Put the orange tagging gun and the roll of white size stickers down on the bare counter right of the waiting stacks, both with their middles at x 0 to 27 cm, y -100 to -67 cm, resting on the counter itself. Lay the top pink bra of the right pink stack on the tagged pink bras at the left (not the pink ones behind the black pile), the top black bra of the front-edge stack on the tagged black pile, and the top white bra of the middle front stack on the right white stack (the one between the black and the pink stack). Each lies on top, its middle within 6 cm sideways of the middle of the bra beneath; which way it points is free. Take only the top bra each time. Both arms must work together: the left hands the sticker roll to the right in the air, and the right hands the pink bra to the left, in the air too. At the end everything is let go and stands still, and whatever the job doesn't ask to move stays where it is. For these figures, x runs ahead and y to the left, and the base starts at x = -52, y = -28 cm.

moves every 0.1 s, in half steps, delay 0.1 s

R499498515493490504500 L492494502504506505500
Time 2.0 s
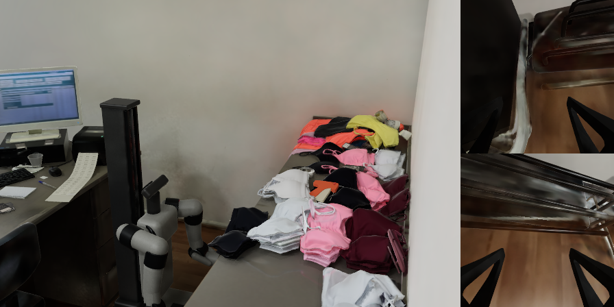C520 R529871602565568464473477407089e420815646 L573869735575566491469523408089e459815762

R497496528488480508500 L487488504508512512500
R494492546479468513500 L479482507514520517500
R490494552476460516500 L471482507515524520500
R486498559473454519500 L471470509518528524500
R486496559470454518500 L471468514519530527500
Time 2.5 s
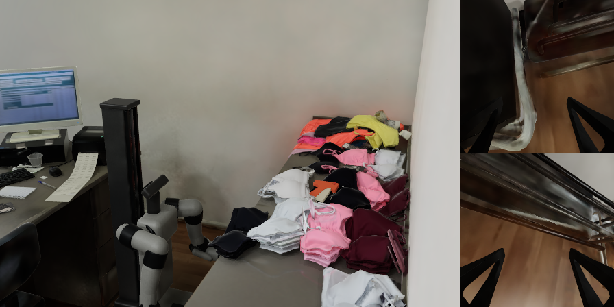C520 R527871616566570472503461408089e417812640 L566866738562578489451527417089e461811771

R491486557468452517500 L469466514519532527500
R496480558468452517500 L470464518521532525500
R495482556468452519500 L468468519521532527500
R496482558470454518500 L467468521521530527500
R494478552470454516500 L469464523521530527500
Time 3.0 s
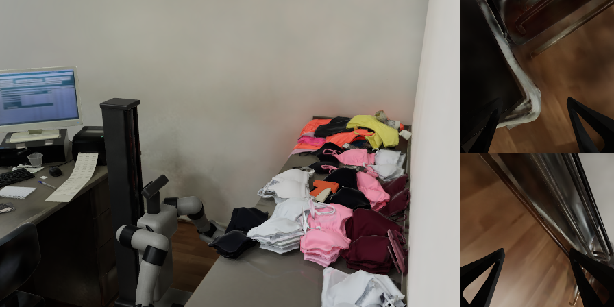C520 R524870634563575482546444431089e416803630 L557860741537592489424524439089e470795785

R493474549470452516500 L469462523521530527500
R486468540471452516500 L457450537513532521500
R481460538473452515500 L445440556504530513500
R465442535487448511492 L431442567500532513500
R450428533501444510492 L423452567499532517500
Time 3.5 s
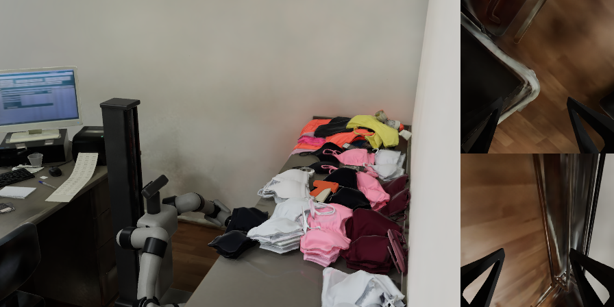C520 R518864649558581494577443470086e417787619 L545847747519597488407514466089e472771798

R432416518506444511488 L421456566500532519500
R420416505504446513493 L425450567501532516500
R413416510504444513489 L425450567501532515500
R413416510504444513493 L424450569501532515500
R415414509506444513489 L424448569503532516500
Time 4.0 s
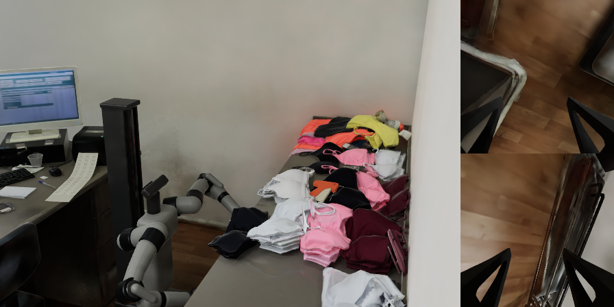C520 R500843655546585526587451509068e407760608 L526835761502598482400501495089e463740808

R415412511506444513493 L423448567501530516500
R421416509504448511489 L436446557500528513500
R425418510503450510493 L442452553500524513500
R438434510505458509492 L452462541501520510500
R452446507504466507500 L462468538501516508500
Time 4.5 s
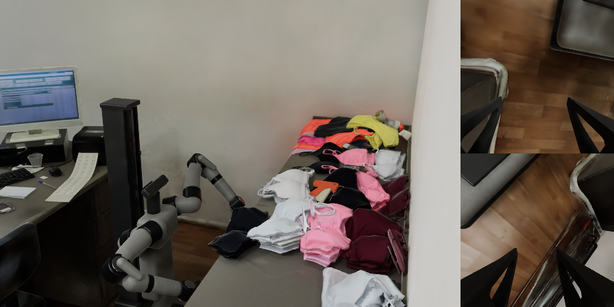C520 R480823659520586547579457544052e399739607 L510825773485597483403488519089e456716804

R473472502501482504500 L480482521501510504500
R491490497 L496492512e488498502
L502498506e494504506
hold
hold
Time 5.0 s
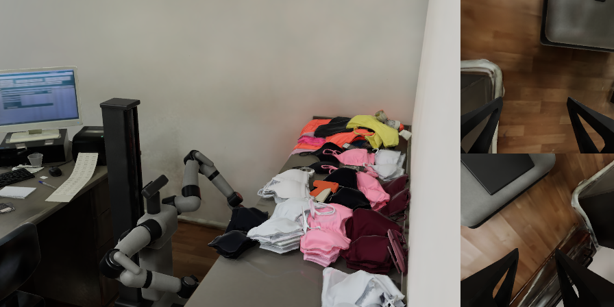C520 R477820660515585550576458549050e397736608 L507822776482597484404486524089e453712802

L503500503
hold
hold
hold
R501486502e500486500 L498486501e498486501
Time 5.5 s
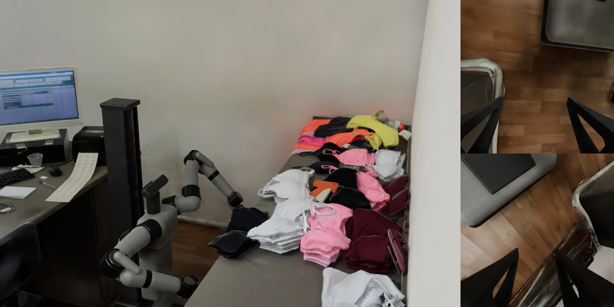C520 R477819659515586549576458550050e397734609 L507822776483597484404486523089e452711802

R501472502e500472500 L498472501e498472501
R502462499e501464497 L500462500e501460502
R506460498e504462492 L501458496e504456507
R499460503e506456492 L498456492e507452508
R497460505e505456490 L498456492e508450510
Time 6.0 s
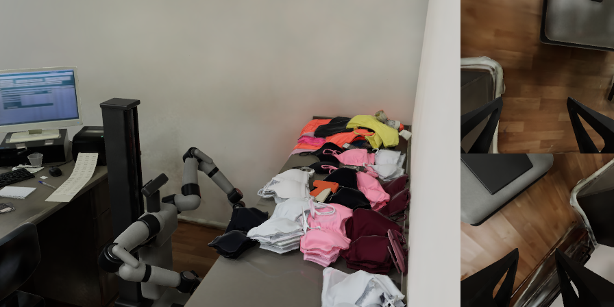C520 R477812659515586549576458549050e396728609 L507815777483597485404486523089e452706801

R504472499e507468489 L498468492e511462513
R499474503e505466490 L498468494e508462512
R495470504e504464492 L500468494e508462510
R497462503e504456492 L499460496e508454510
R503458501e504454492 L499458498e508452510
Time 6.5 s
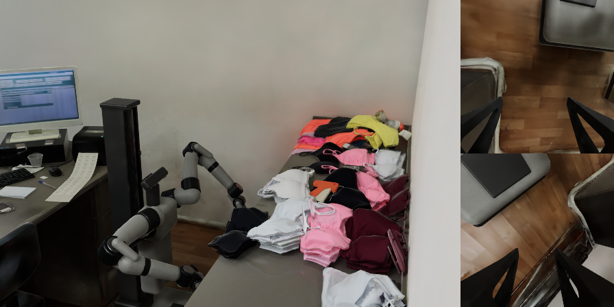C520 R477805659515586549576458550050e397722609 L507809777483597485404486523089e452699801

R501458502e505454490 L498456494e508448510
R501456502e506454492 L498454494e508448510
R503458501e505454490 L499458496e508450510
R499474503e507468489 L498470494e508462512
R499472503e505466490 L498468494e508462510
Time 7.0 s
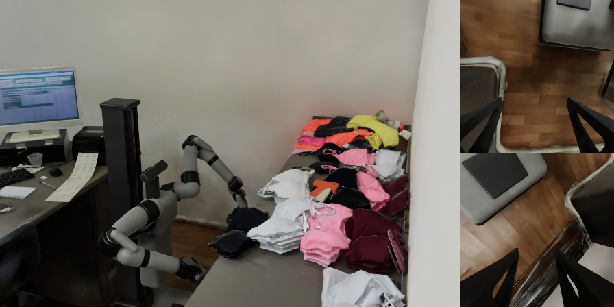C520 R477797659515586549576458549050e396714609 L508800777483597485404487523089e451691801

R499470503e504464492 L498468494e508462510
R503462501e505458490 L499462496e508454512
R504470501e506468487 L498468494e508462512
R499472503e505466490 L498468494e508462512
R496470506e504464492 L499468496e508462510
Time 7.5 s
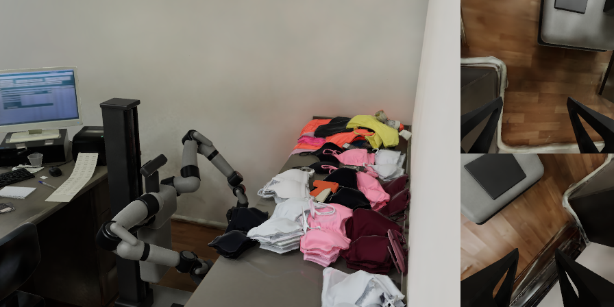C520 R477791659515586549577458549050e397707609 L507794777483597485404486523089e451684801

R497460505e504456492 L499460498e508454510
R503458501e504454492 L499458498e508452510
R503458501e505454490 L500454494e508448510
R499458503e504452492 L501454496e508448510
R503458501e505456490 L499458498e508452512
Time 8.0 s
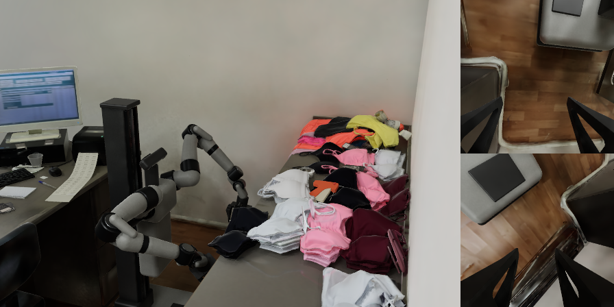C520 R477783659515586549576458550050e396699609 L508786777483597485404487523089e452677801

R501472502e507468489 L498470494e508462512
R497472503e503466491 L498468494e508462510
R496470506e504464492 L499466498e508460510
R504460501e505458490 L499460498e508454512
R504470499e507466489 L498470494e511464513
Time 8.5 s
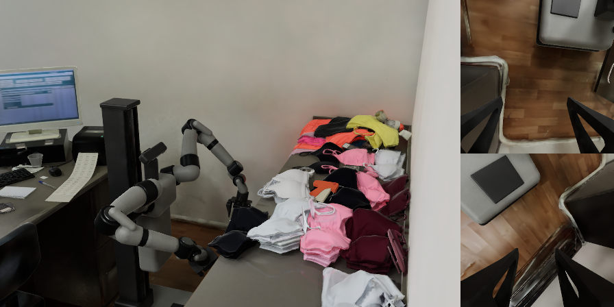C520 R477775659516586549576458549050e396692610 L507778777483597485404486523089e451670801

R497472503e505466490 L498470494e508462512
R497470503e503464491 L497468497e508462510
R497462503e504456492 L499460498e507454508
R502458499e504454492 L499458498e508452510
R502458499e505454490 L499456496e508448512
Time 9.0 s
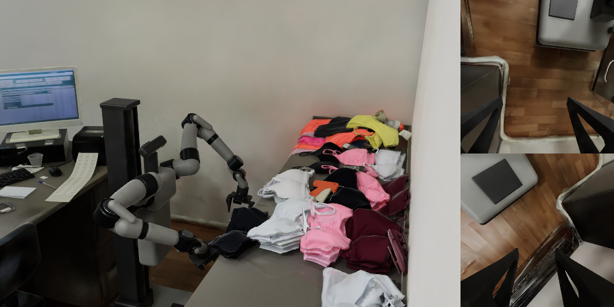C520 R477769659515586549576458549050e397685609 L507772777483597485404486523089e452663801

R499458503e504452492 L501454496e508448510
R495460504e503452495 L498456501e504450507
R502458499e504454492 L499458498e505452509
R505456496e503454491 L499454496e508450510
R496460501e504454492 L499454496e505450509
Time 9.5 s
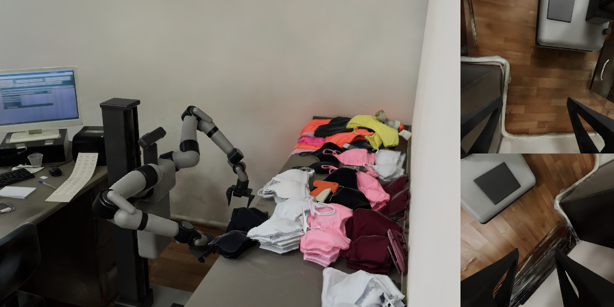C520 R477760659515586549576458550050e397676609 L507763776483597485404486524089e452654801

R499460503e504456492 L499458498e508452510
R500458500e506454492 L499456496e508450510
R499456503e504452492 L499456496e507450508
R502458499e504454492 L499458496e508452510
R502458499e505454490 L498454494e508448510
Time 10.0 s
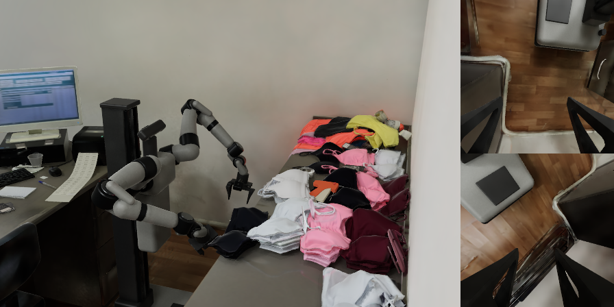C520 R477751659515586549576458550050e396668609 L507755777483597485404486523089e452645801

R497458503e504452492 L498454494e507448508
R500460500e506454492 L499458496e508452510
R500474500e505466490 L500468494e508464512
R500472500e505466490 L500468494e508462510
R500470500e504464492 L499468496e508462510
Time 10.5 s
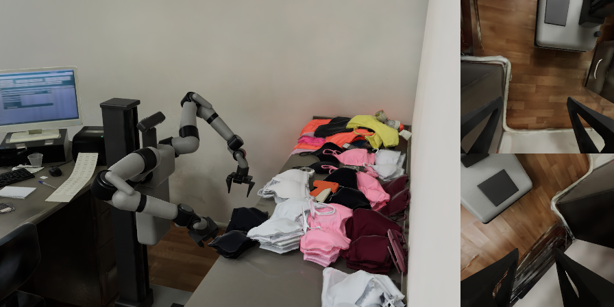C520 R476743659515586549577459549050e397659609 L507746777483597485404486523089e452637801

R504462499e505458490 L499462498e508454512
R503470503e506468487 L498470494e508462512
R499472504e505466490 L498468494e508462510
R496470508e504464492 L499466496e508460510
R503460501e505458490 L499460496e508454512
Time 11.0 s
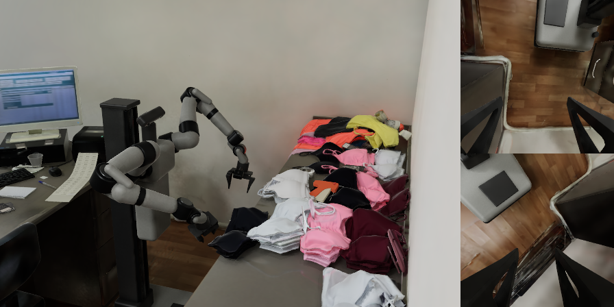C520 R476738659515586549577459549050e397653609 L507741777483597485404486523089e452631801

R504468501e506468487 L498468494e511462513
R496472506e505466490 L499468496e508462512
R493472504e503462491 L499468496e508460512
R496462501e504454492 L499460498e508454510
R501456502e503452495 L500454500e504450507
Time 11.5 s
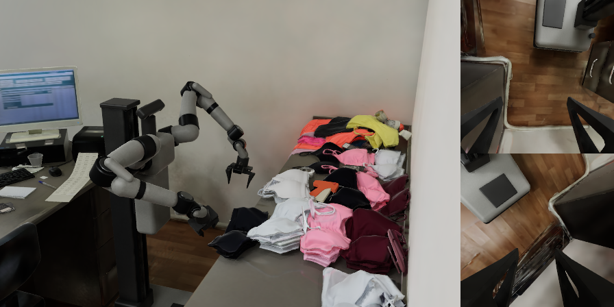C520 R476730659515586549576458550050e397647609 L507733776482597485404486524089e452624802

R504456501e504454492 L499458498e507452508
R503458497e503454491 L499456496e507450508
R502458499e505456490 L499456496e508450510
R499472503e506468487 L498470492e509462514
R496472508e505464490 L498468492e508462512
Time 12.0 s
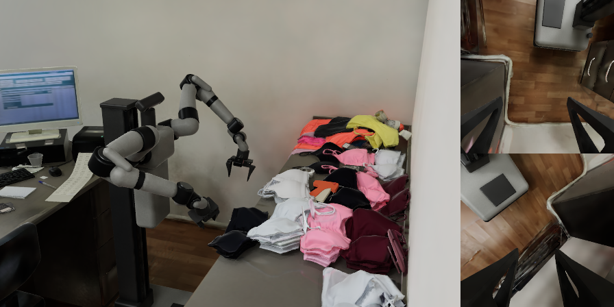C520 R477722659515586549576458549050e397639609 L508725777483597485404487523089e451616801

R497482503e504474492 L497480497e508472510
R500486500e504482492 L497486497e507480508
R501496502e502492493 L499494498e507488508
Re504496492 Le507492508
Re504496492 Le505494509
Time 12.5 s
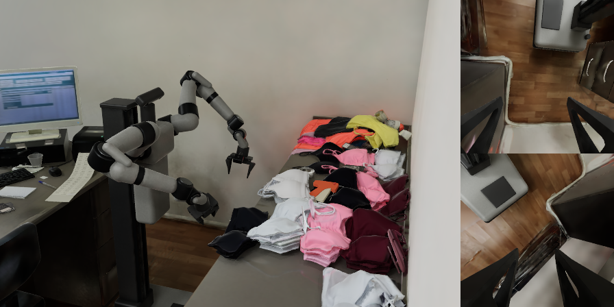C520 R477719659515586549576458549050e397636609 L507722776482597485404486523089e452613802

Re502496493 Le505494509
Le507494508
Le507494508
Le505494509
Le505494509
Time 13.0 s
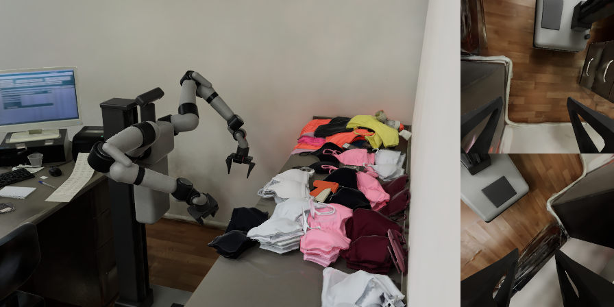C520 R477720659515586549576459550050e397635609 L507722776482597485404486523089e452612801

Le505494509
R500484500e500482500 L500484500e500484500
R500470500e498468501 L500470500e500470500
R505456496e499458498 L499460498e501460502
R510450497e502456493 L499458498e504456507
R501452502e503452491 L499454496e508450510
R499454503e503452491 L499456496e508450512
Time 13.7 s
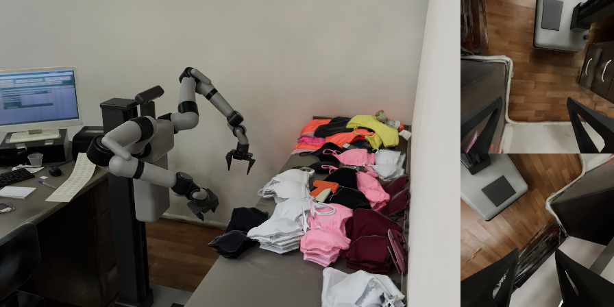C520 R477713659515586548576458550050e396630610 L507716777483597485404486523089e451607800

R501466502e504464488 L501468496e509462514
R497466503e503462491 L501466497e508462512
R495464504e501460491 L502464499e508460510
R496458501e502452493 L500456500e505452509
R499454498e502450493 L501456502e508452510
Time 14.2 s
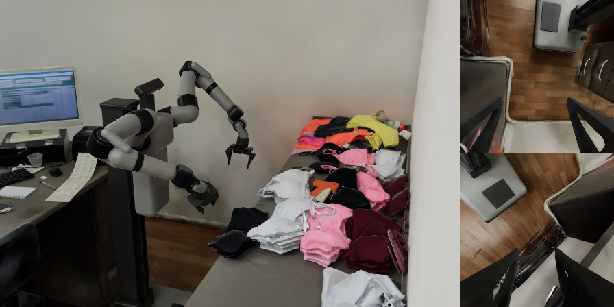C520 R477706659515586549576458550050e397623610 L507709777483597485404486523089e451600800

R499454498e503448491 L499454498e508448512
R497454499e501448491 L500454500e508448510
R496452501e500450494 L500454500e505450509
R500454500e502452493 L502456499e506452511
R498454501e504450492 L502454499e508450510
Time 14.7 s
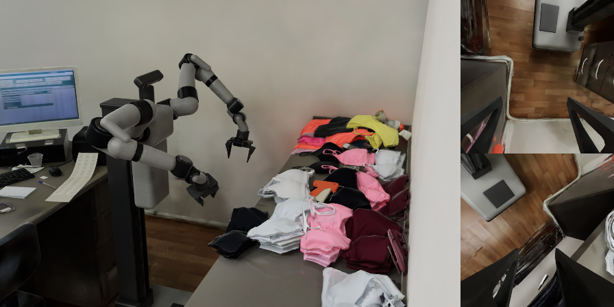C520 R478697659516586549576458550050e397614610 L507700776482597485404486523089e451591800

R494452502e500448494 L502454499e505450509
R501452497e502450493 L500456500e508452510
R502452499e503450491 L501454497e508448510
R493454504e502450493 L499452498e508448510
R498452501e501450496 L501454502e504450507
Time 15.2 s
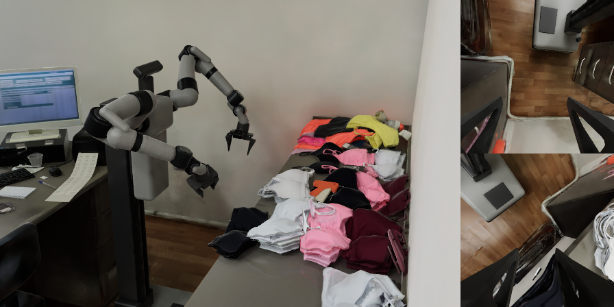C520 R477688660515586549576458550050e397604610 L507690776482597485404486523089e451581800

R499454498e500450494 L503458501e505454509
R499454498e502450493 L500454500e506450511
R497454499e501448496 L500454500e505450509
R501454496e502452493 L500456500e505452509
R503452495e503450491 L502454499e508450510
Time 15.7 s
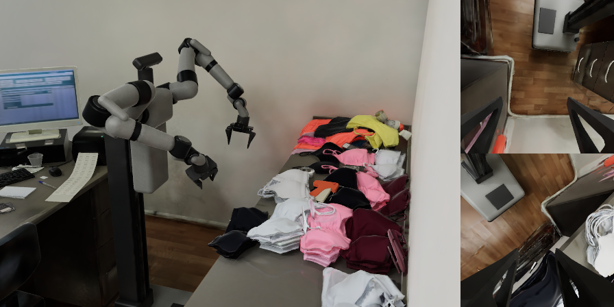C520 R477680659515586549576458550050e396596610 L507683776482597485404486523089e451574800

R494454502e502450493 L499454498e507450508
R498456501e502452493 L499456498e508452510
R501452497e503450491 L501454497e508448510
R494460502e502454493 L502458499e508454510
R494472502e501468496 L500474500e504472507
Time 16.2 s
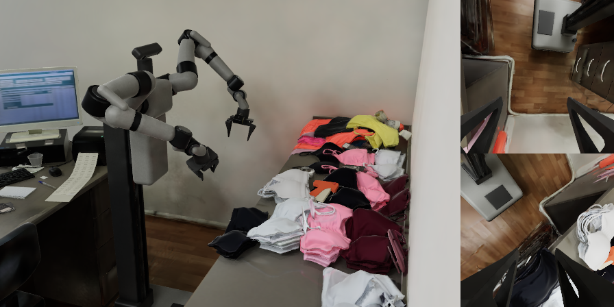C520 R477671659515586549576458550050e397589610 L507674776482597484404486523089e451566801

R499486498e501484496 L500488500e504486507
R501494497e502492493 L502494499e505492509
R499496498e502492493 Le505492509
R499496498e502492493 Le505492509
R499496498 Le505492509
R499496498 Le505494509
R499496498 Le507494508
Le505492509
Le505492509
Le505494509
Le505492509
B505501499
B509502498
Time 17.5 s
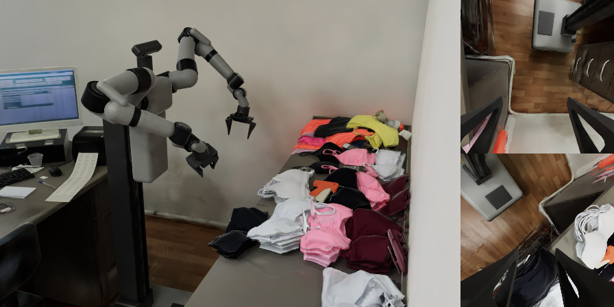C520 R477670659515586549576458550050e397586610 L507673776482597484404486523089e452564800

B514503498
B518504498
B519505498
B519506498
B519506498
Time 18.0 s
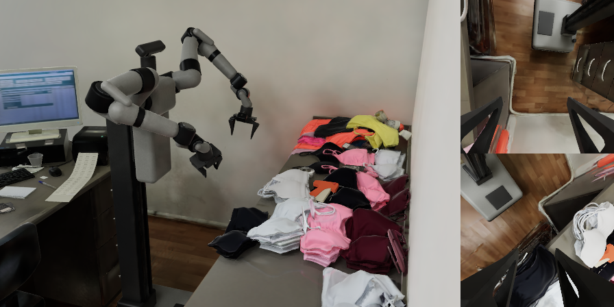C520 R482670658515586549576458550050e402586609 L513673775482597484404486524089e457564800

B519506498
B519505498
B519505498
B519505498
B519505498
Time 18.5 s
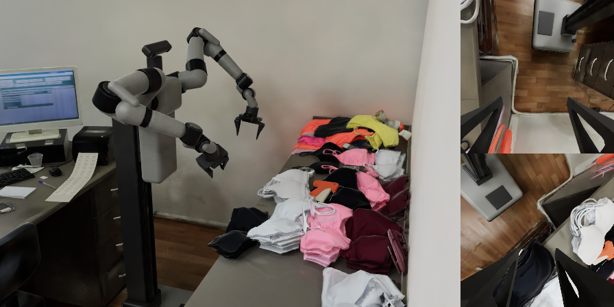C520 R487670658515586549576458549050e407586609 L519673774482597485404486524089e463564799

B519506498
B520506498
B520506498
B520505498
B519505498
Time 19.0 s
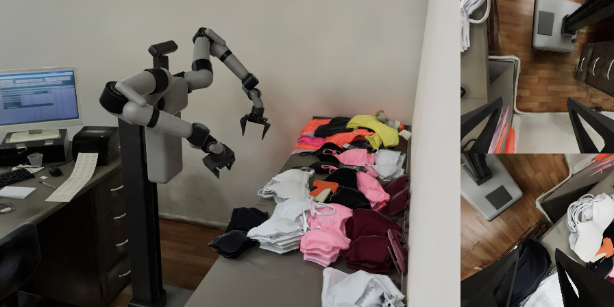C520 R493670657516586549577458549050e412586608 L525673773482597485404486525089e469564798

B519505498
B519505498
B519506498
B519506498
B519506498
